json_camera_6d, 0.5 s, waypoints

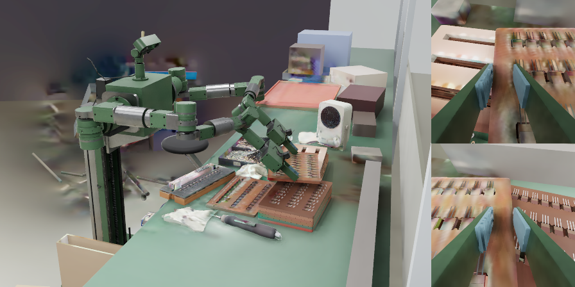R 299 121 1762, 75 65 10, -17 33 -93, 28. L 342 31 2017, 70 70 14, -17 35 -92, 29. Camera 832, 0 -94 -34
{"right": {"position": [0.299, 0.121, 1.762], "rotation": [0.641, -0.678, -0.360, -0.167, 0.335, -0.927], "gripper": 0.028}, "left": {"position": [0.342, 0.031, 2.017], "rotation": [0.699, -0.619, -0.358, -0.166, 0.347, -0.923], "gripper": 0.029}}

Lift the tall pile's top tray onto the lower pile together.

{"right": {"position": [0.251, 0.164, 1.647], "rotation": [0.583, -0.618, -0.528, -0.432, 0.314, -0.845], "gripper": 0.000}, "left": {"position": [0.364, 0.081, 1.882], "rotation": [0.643, -0.554, -0.529, -0.420, 0.323, -0.848], "gripper": 0.000}}
